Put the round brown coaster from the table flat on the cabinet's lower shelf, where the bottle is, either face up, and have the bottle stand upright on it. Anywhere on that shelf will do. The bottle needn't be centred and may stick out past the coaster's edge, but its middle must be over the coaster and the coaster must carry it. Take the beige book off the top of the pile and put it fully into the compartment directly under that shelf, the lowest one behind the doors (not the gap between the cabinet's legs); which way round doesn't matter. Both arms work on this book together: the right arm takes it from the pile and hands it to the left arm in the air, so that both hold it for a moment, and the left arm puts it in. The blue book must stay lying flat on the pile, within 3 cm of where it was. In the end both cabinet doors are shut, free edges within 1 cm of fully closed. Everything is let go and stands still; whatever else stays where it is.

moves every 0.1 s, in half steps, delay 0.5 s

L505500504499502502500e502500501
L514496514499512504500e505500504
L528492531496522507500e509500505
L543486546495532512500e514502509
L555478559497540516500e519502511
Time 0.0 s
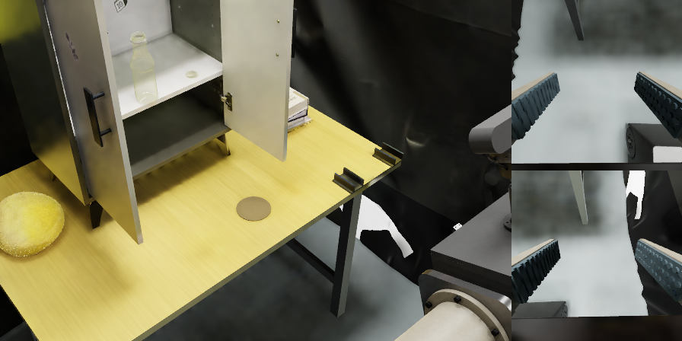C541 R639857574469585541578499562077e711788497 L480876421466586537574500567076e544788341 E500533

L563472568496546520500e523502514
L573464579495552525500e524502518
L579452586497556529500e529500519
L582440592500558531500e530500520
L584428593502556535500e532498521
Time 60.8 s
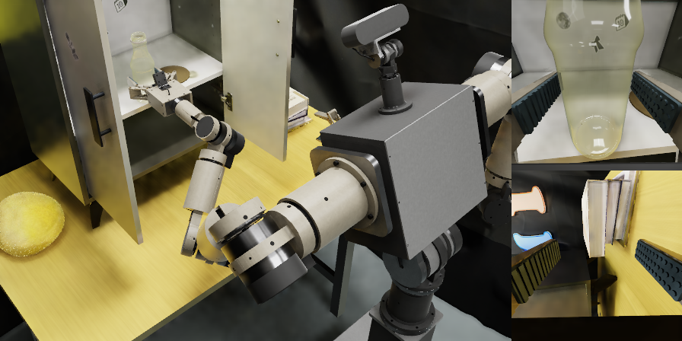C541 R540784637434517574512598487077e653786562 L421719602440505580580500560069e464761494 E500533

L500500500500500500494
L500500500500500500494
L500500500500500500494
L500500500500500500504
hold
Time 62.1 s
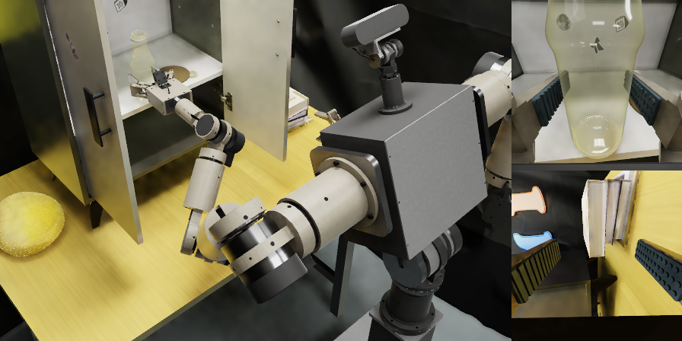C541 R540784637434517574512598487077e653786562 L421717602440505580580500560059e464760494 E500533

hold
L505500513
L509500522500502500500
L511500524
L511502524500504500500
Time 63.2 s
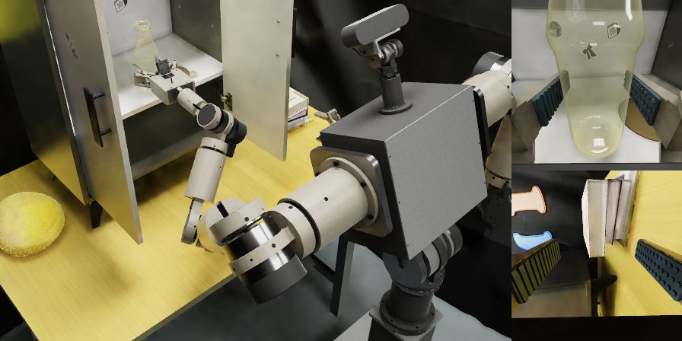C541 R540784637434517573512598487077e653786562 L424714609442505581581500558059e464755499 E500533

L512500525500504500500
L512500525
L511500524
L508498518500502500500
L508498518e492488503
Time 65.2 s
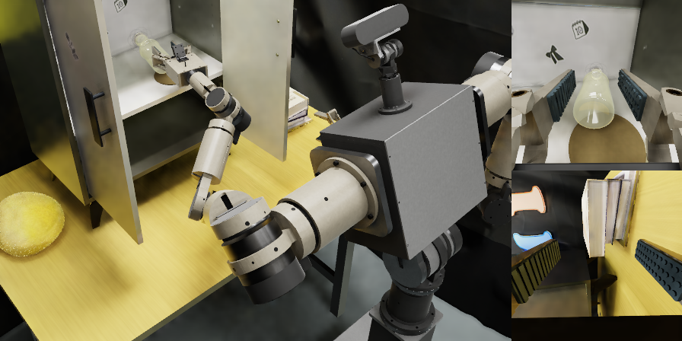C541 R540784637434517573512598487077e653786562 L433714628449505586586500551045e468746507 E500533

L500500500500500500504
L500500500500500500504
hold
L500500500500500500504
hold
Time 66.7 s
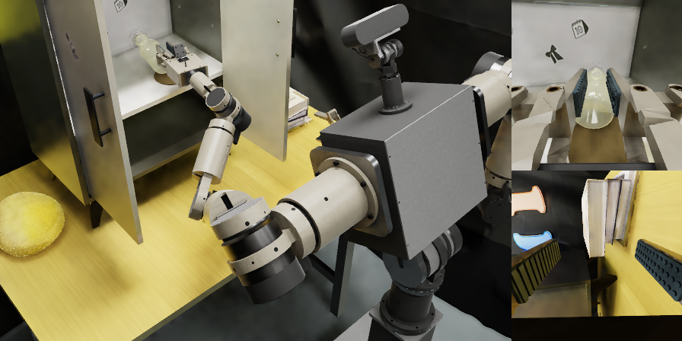C541 R540784637434517573512598487077e653786562 L433714628449505586586500551019e468746507 E500533

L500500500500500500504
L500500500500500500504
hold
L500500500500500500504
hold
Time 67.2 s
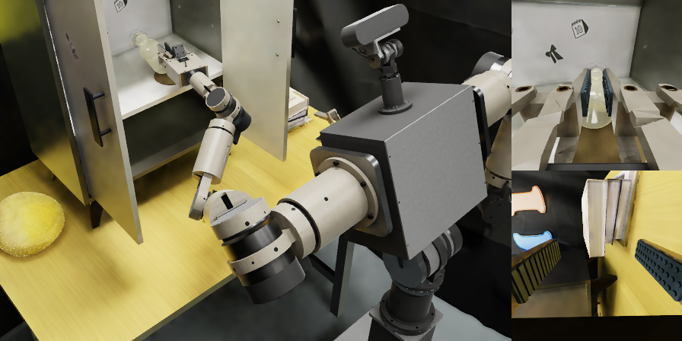C541 R540784637434517573512598487077e653786562 L433714628449506586586500551012e469746507 E500533

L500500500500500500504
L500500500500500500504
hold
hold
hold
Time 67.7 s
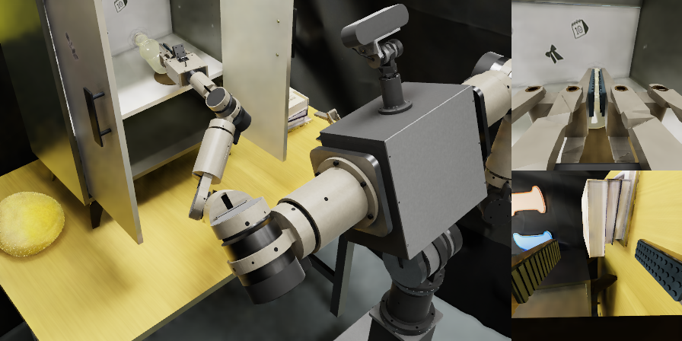C541 R540784637434517573512598487077e653786562 L433714628449505586586500551003e469746507 E500533

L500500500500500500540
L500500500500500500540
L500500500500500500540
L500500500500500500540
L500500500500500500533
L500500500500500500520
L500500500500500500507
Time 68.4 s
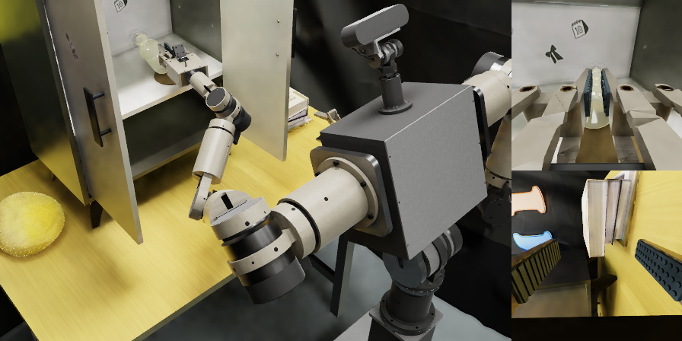C541 R540784637434517573512598487077e653786562 L433714628449505586586500551028e469746507 E500533

hold
hold
hold
L496510507497500497500
L492520512496500496500
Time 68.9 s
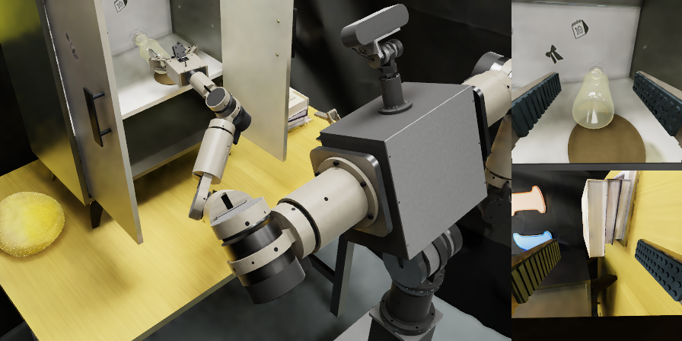C541 R540784637434517573512598487077e653786562 L433714628449505586586500551074e468746507 E500533

L492518512494500497500
L492518512494500497500
L493516510497500497500
L495514509497500497500
L496512507494500497500
L495510506e490488502
L495510506e490492499
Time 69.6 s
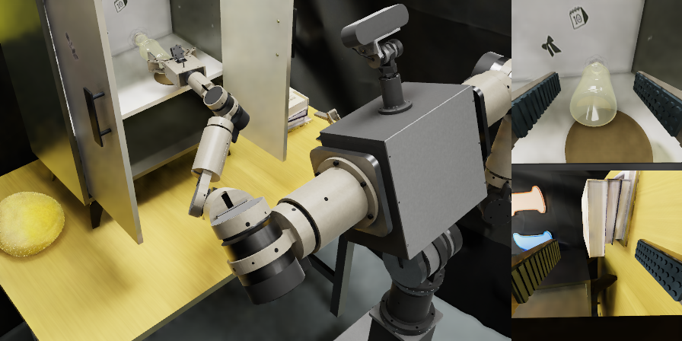C541 R540784637434517573512598487077e653786562 L431718631449510585586500551075e468744508 E500533

L496510504499500499500
L499508504
L499504504
L499506501
L499508501
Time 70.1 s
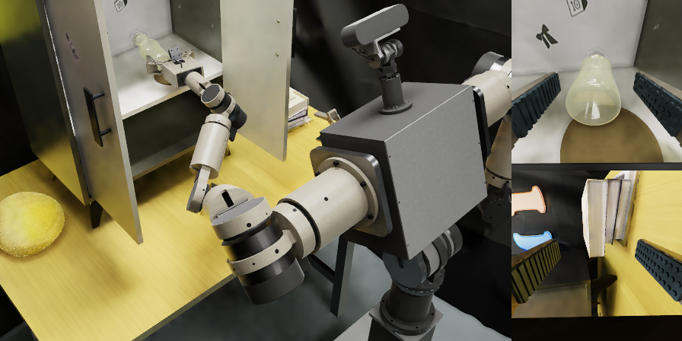C541 R540784637434517573512598487077e653786562 L429722633449514585586500551075e468742508 E500533

L499508501499500499500
L499506501
L499504501
L499504501
L500506503
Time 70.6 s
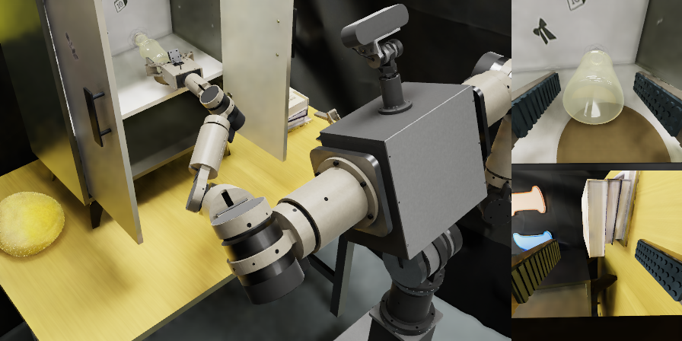C541 R540784637434517573512598487077e653786562 L429724634449515585586500551075e467741508 E500533

L501506501
L500504500
L499504501
L499504501
L500504500
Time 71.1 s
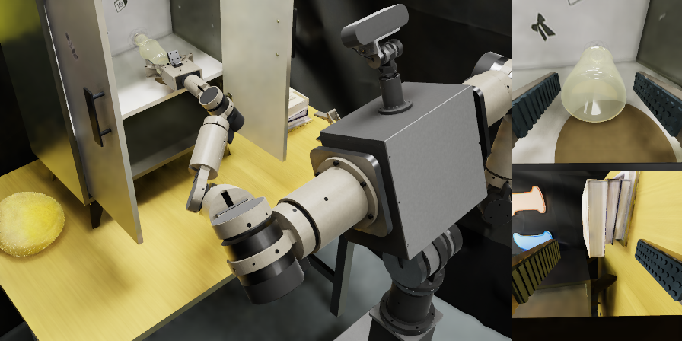C541 R540784637434517573512598487077e653786562 L429725634449515585586500551075e467742508 E500533

L500506500
L500506500
L499504501
L500504503e493494499
L501504501
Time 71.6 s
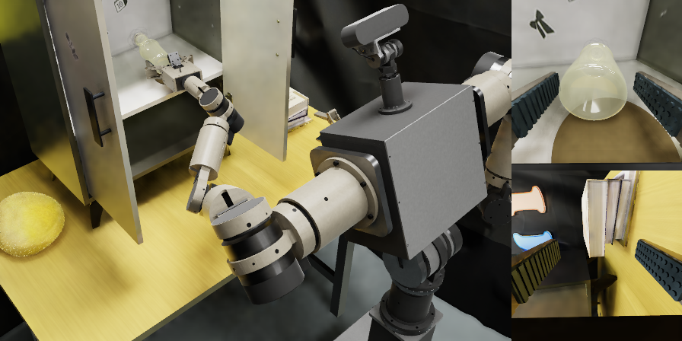C541 R540784637434517573512598487077e653786562 L429726634449515585586500551075e467742508 E500533

hold
hold
hold
hold
hold
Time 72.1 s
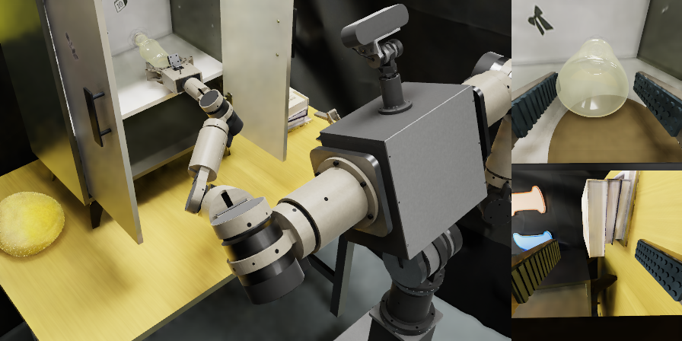C541 R540784637434517573512598487077e653786562 L429728634449516585586500551075e467742508 E500533

L500502500500500500493
L500502500500500500493
L500500500500500500486
L500500500500500500486
L500500500500500500486
L500500500500500500486
L500500500500500500493
L500500500500500500493
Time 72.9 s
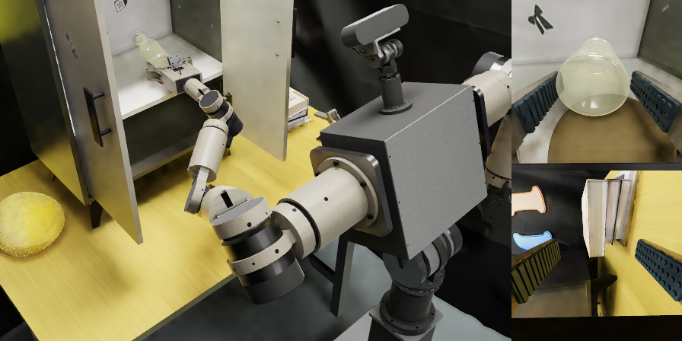C541 R540784637434517573512598487077e653786562 L428728634449516585586500551068e467742508 E500533

L500500500500500500493
hold
hold
hold
L501492499
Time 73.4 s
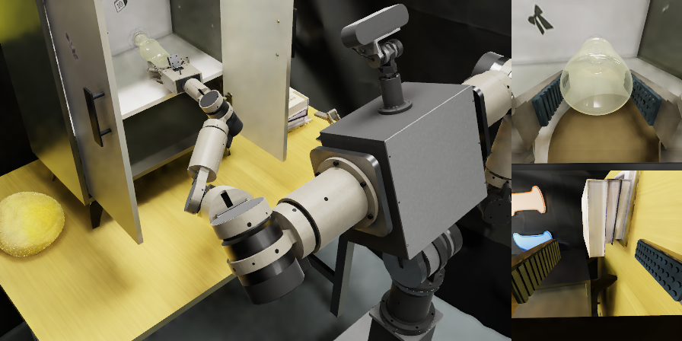C541 R540784637434517573512598487077e653786562 L428728634449515585586500551059e467742508 E500533

L503486497
L503486497
L503488497
L503490494
L504492493
L508490488
L511486483
L512486481
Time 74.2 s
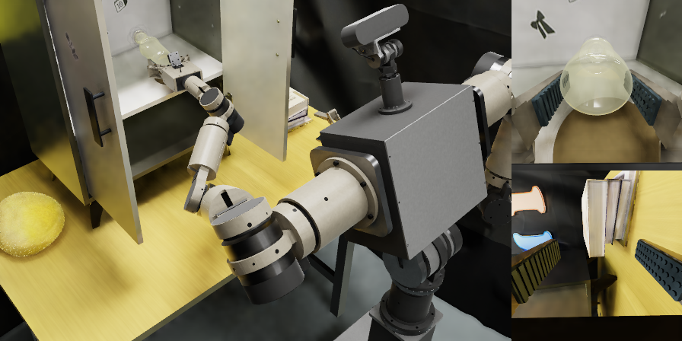C541 R540784637434517573512598487077e653786562 L429725634449516585586500551059e466742508 E500533

L509490487
L504496496
hold
hold
hold
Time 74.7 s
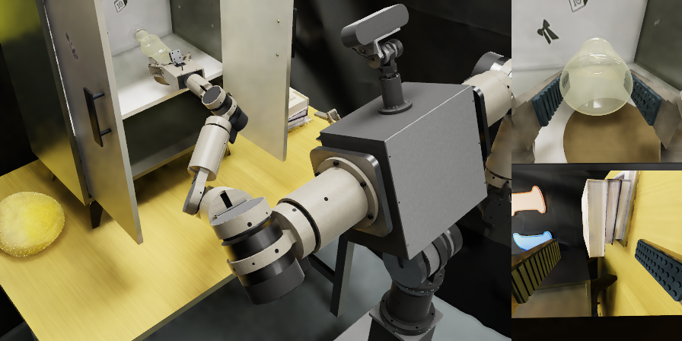C541 R540784637434517573512598487077e653786562 L431722630449515585586500551059e466743507 E500533

L501500499e500502500
L506500497503500503490e503510497
L508500494507500504490e507522493
L511502488509500505490e508532488
L518502484510500507490e512540484
L523500478514500508490e516548480
L529500472516500509490e519554474
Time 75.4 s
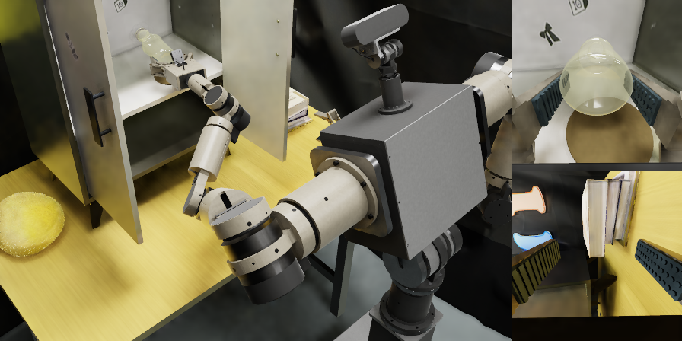C541 R540784637434517573512598487077e653786562 L432721629449514585586500551059e466745506 E500533

L535500465516500509490e524558471
L539498457519500509490e528560463
L542496449520500510490e532562459
L546494441520502510490e536562455
L548492436520502510490e539558452
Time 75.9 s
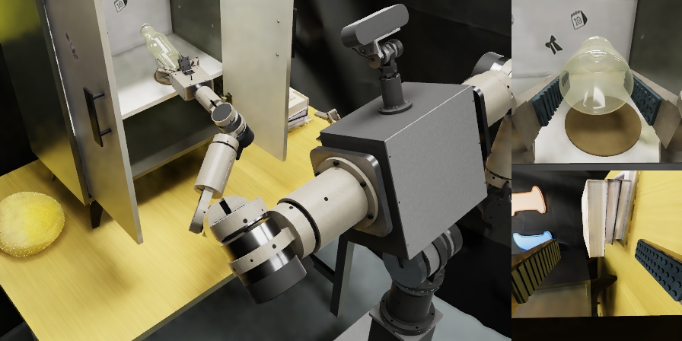C541 R540784637434517574512598487077e653786562 L438720623449499586586501551059e470756501 E500533

L548490430519500509490e540554450
L548490427519498509490e545548449
L548488424519498509490e544544446
L545486422517498508490e544540446
L541488423514498508490e544534446
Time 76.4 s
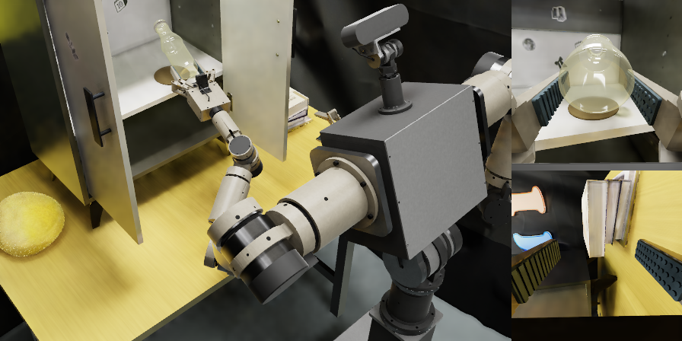C541 R540784637435517574512598487077e653786562 L450717608451476584586500551059e479772490 E500533

L537490428512498508490e542528449
L531490434510496507490e540522453
L527490441509496505490e538518459
L523492451507498504490e531514463
L518494460506498503490e524510471
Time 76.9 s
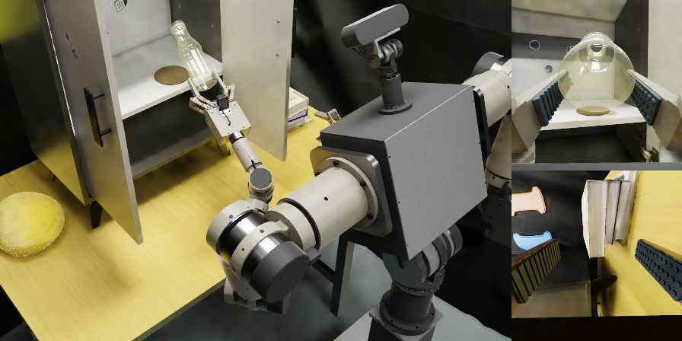C541 R540784637435517574512598487077e653786562 L463712587453457577585499552059e491784476 E500533

L511496470504498504490e517506478
L505498483e511504488
L500500494e504500498
hold
hold
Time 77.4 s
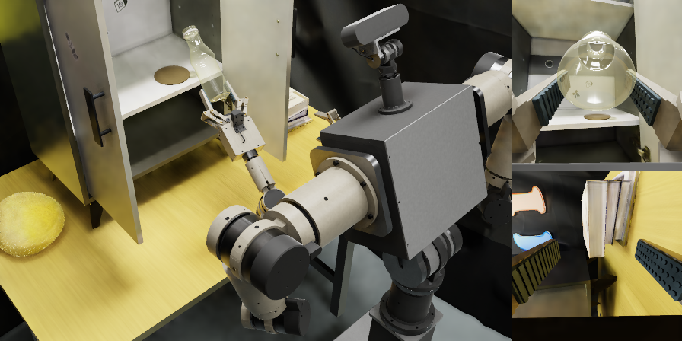C541 R540784637435517574512598487077e653786562 L470709573453449572584500554058e499788465 E500533

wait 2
L484610515482498484490e507508463
L454864506438494452490e512520378
L469780493453496465490e506514405
L479816422446486464490e505502391
L483754430456488471490e504500416
L498680425468492482490e503496435
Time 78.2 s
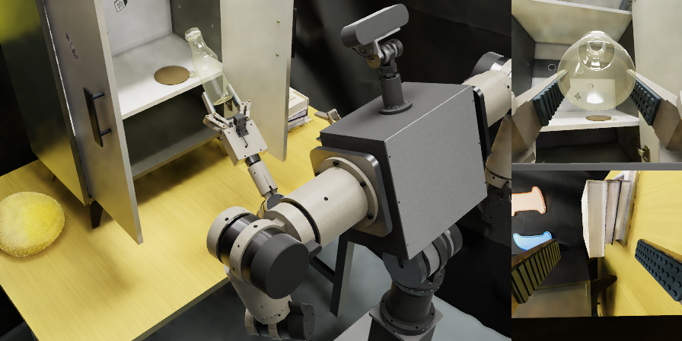C541 R541784637435517574512598487077e653786562 L470719572451454574584499555058e502790457 E500533

L495612446481492488490e501496460
L501524487
hold
hold
hold
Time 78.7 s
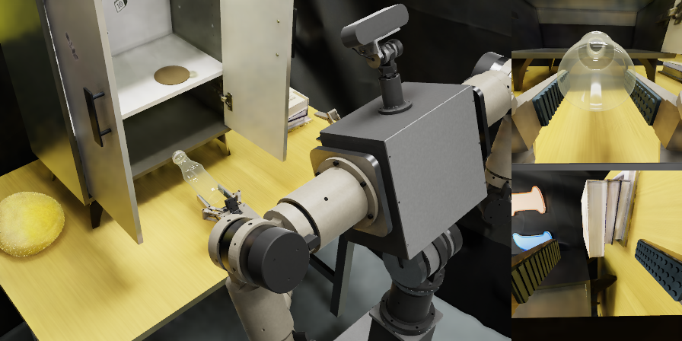C541 R540784637435517574512598487077e653786562 L463791560437504578578499563058e503792436 E500533

L500512500
L500524500499500499490
L500522500
L500522500
L499524501
L499522501497500500490
L500518500e508500500
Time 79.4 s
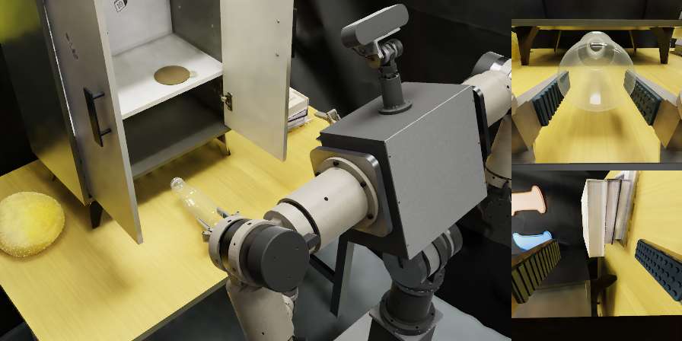C541 R540784637434517573512598487077e653786562 L463802555436511576576500564058e503791432 E500533

L500516500e506500500
L500510500500500500518
L500502500500500500518
L500500500500500500514
hold
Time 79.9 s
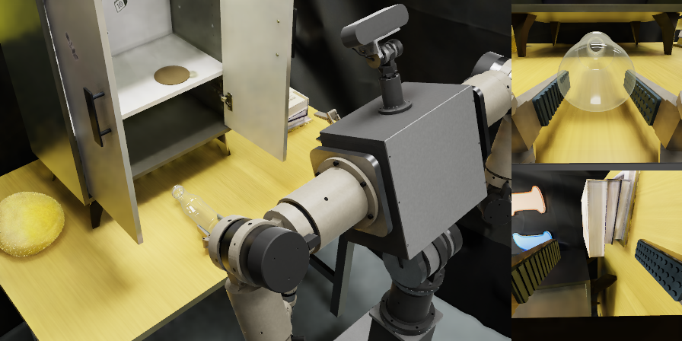C541 R540784637434517573512598487077e653786562 L463808556436512576577500564058e502791433 E500533

hold
hold
hold
L496494504488500489500
L493488510476498478500
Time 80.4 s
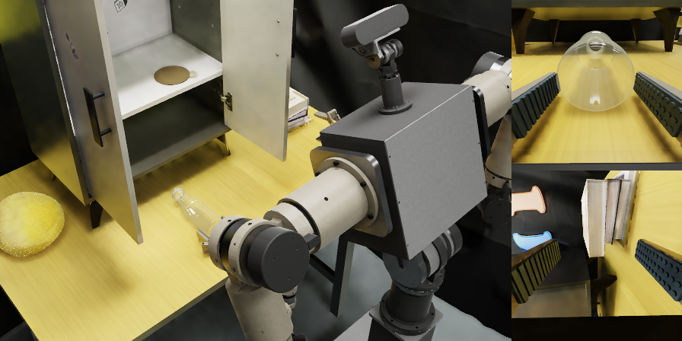C541 R540784637434517573512598487077e653786562 L463810556436512576576500564075e503791433 E500533

L495492509475498477500
L495502509474500476500
L495504509474500476500
L496500510475500477500
L496500510475500477500
L496500510475500477500
L498498511478500477500e457494585
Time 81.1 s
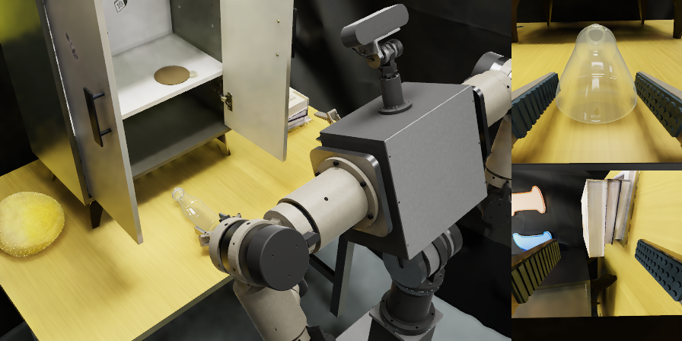C541 R540784637434517573512598487077e653786562 L461809557440539570576501565075e514790440 E500533

L495498509478500480500e441492579
L493494510487500491500
L496494507488500489500
L497502503481500482500e449482562
L496498507485500486500e437486548
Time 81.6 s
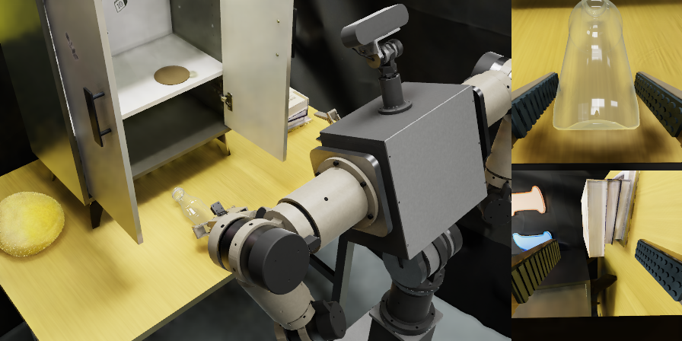C541 R540784637434517573512598487077e653786562 L461812558453568556576500565075e515788459 E500533

L492496506485500489500
L496500504484500485500
L497498506485500486500e451474545
L497496506491500492500e446486521
L493496505490500493500
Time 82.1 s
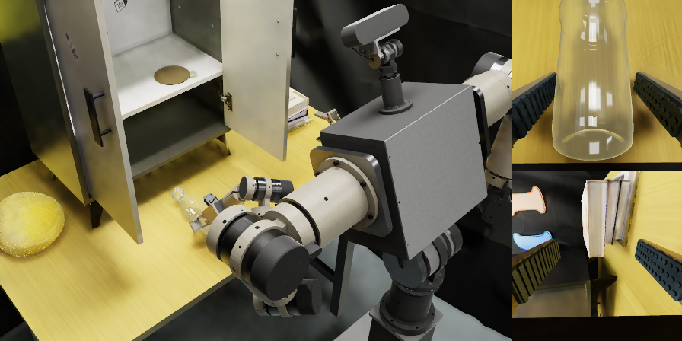C541 R540784637435517574512598487077e653786562 L460812559463582544576500565075e504784474 E500533

L496500502484500488500
L496498504484500485500e452466537
L496498504491500492500e448478518
L494498503488500492500
L499500501481500485500
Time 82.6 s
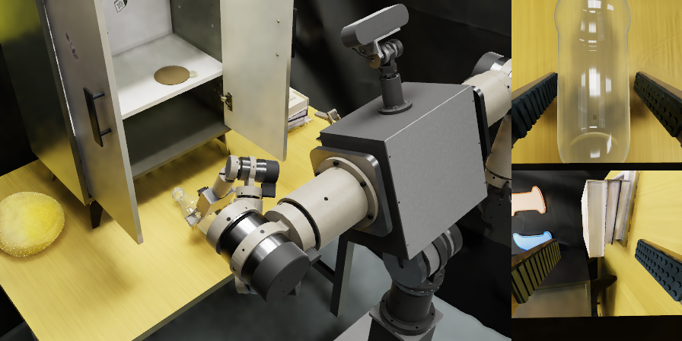C541 R540784637434517573512598487077e653786562 L460813560473591531576500565075e493778485 E500533

L496496504484500485500e455458532
L496498504482500484500e446452529
L493498502480500484500
L496496504484500488500
L499496504494500495500
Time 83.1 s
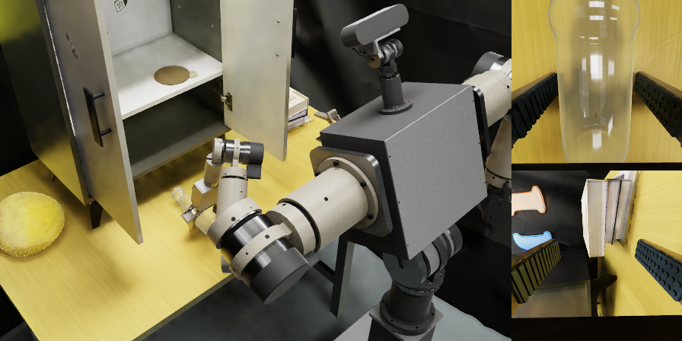C541 R540784637434517573512598487077e653786562 L459813560485598516576500565075e483769494 E500533

L499496501e486496498
Le487500496
hold
hold
hold
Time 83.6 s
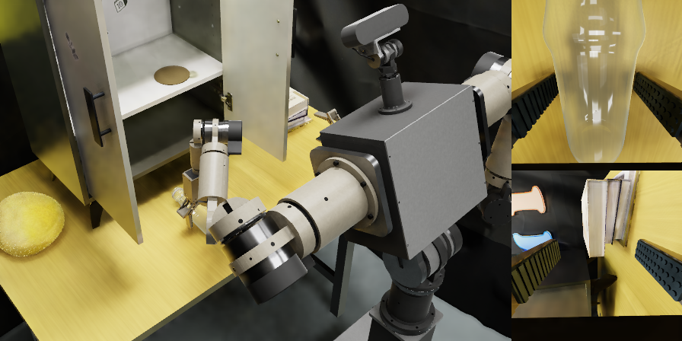C541 R540784637434517573512598487077e653786562 L459813561498600502576500565075e476758501 E500533

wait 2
L500500500500500500494
L500500500500500500494
L500500500500500500487
L500500500500500500487
L500500500500500500487
L500500500500500500487
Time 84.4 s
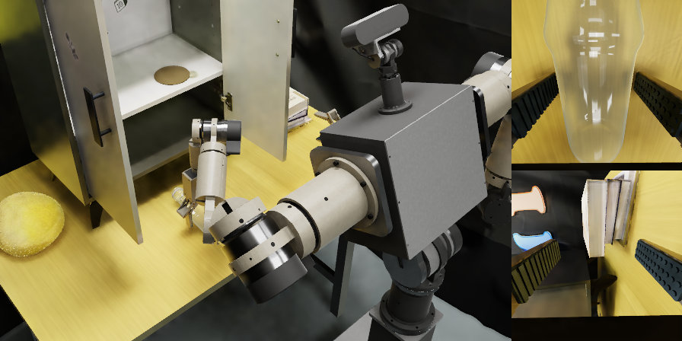C541 R540784637434517573512598487077e653786562 L459813561498600503576500565075e474758501 E500533

L500500500500500500487
L500500500500500500494
L500500500500500500494
L500500500500500500494
L500500500500500500504
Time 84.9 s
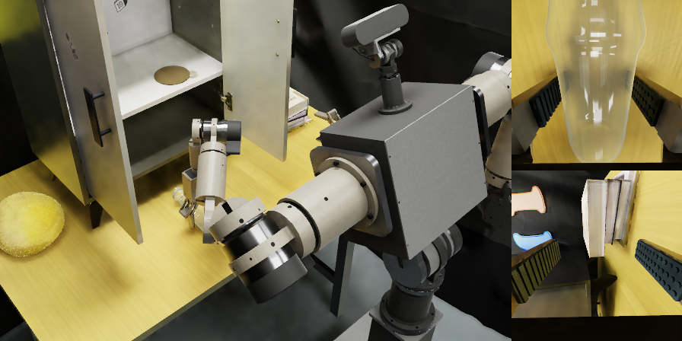C541 R540784637434517573512598487077e653786562 L459813561498600503576500565060e474758501 E500533

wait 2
L500492500
L500482500
L501482501
L501486501e480492498
L501488499e477494495
L500488494
